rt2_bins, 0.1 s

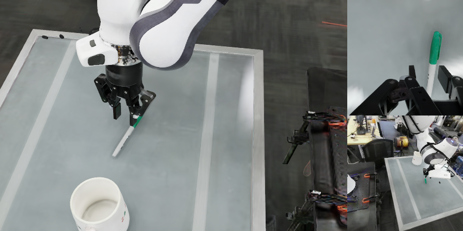R 623 -23 40, 4 17 -98, -95 30 1, 38. Camera 438 462 719, 9 -59 -80, -99 -15 0

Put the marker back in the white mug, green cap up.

0 128 127 128 137 125 127 145
